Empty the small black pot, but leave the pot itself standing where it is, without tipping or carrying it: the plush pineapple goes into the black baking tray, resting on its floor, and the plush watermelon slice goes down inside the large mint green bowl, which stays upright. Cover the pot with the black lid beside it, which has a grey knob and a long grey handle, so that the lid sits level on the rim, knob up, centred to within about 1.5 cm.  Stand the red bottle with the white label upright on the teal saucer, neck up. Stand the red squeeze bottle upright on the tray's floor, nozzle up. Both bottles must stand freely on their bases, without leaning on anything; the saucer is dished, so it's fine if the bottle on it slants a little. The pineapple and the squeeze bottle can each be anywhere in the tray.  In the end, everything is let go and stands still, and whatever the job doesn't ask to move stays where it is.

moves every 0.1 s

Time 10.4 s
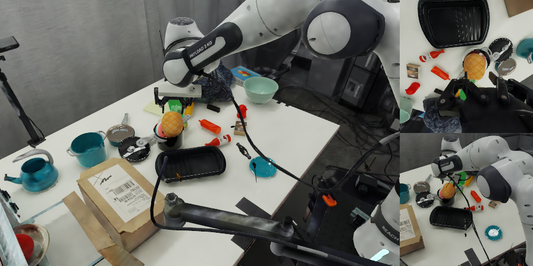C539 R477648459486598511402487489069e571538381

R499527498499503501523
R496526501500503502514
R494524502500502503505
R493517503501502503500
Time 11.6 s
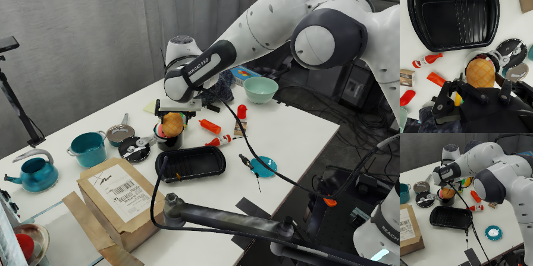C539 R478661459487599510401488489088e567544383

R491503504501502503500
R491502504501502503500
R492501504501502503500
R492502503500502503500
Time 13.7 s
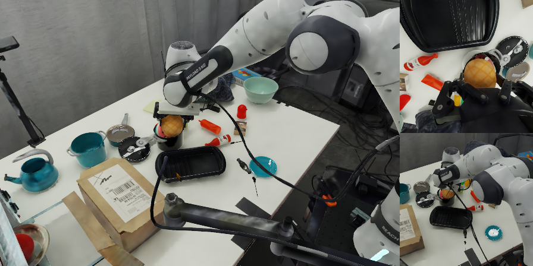C539 R476665460484598511402485491088e566547384

hold
hold
R500499500500500500460
R501498500500500500460
R501498500500500500460
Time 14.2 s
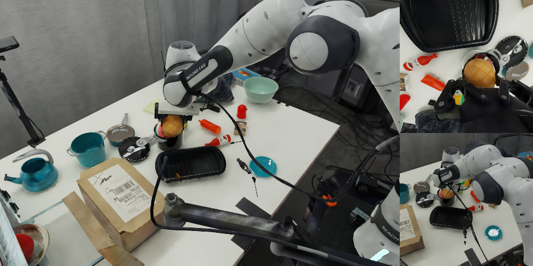C539 R475664460484598511402485491074e566547384

R501499499500500499460
R502500499500500499460
R502500499500500499460
R502500499500500499460
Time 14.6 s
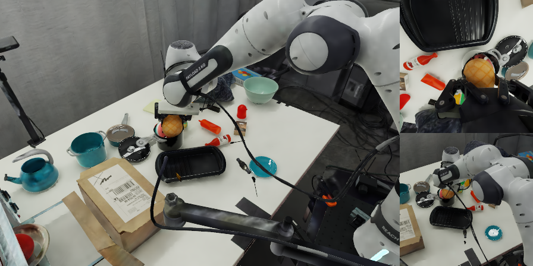C539 R475664460484598511402485491072e566547384

R502500499
R502500499
R502500499
R502500499
R502500499
R502500499
R502500499
R502500499
R502500499
R502500499
R502493498
R503487497
R504474496
R504463495
R504451493
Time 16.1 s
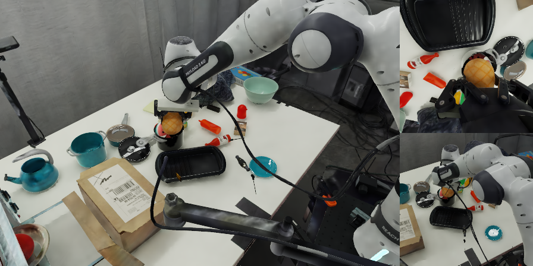C539 R475659459485598511401486491072e567545383

R505445492
R506458492
R507473493
R507488495
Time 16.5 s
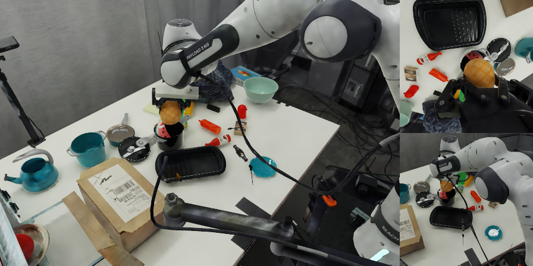C539 R475648458485598511401485491072e570539380

R507497497
R505499498
R504497498
R502496499
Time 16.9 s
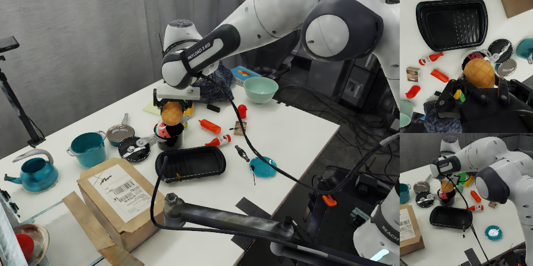C539 R476648457485598511401486491072e570538380

R501495499
R500496500
R499498500
hold
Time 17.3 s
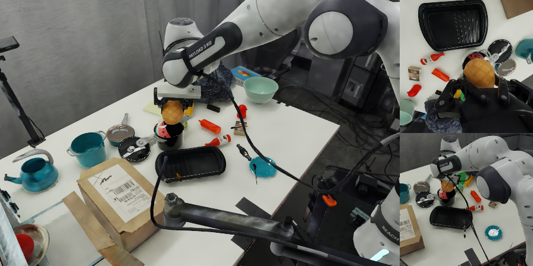C539 R477647457486598511401487491072e571537379

R498501501
R498502501
R498501501
R498501501
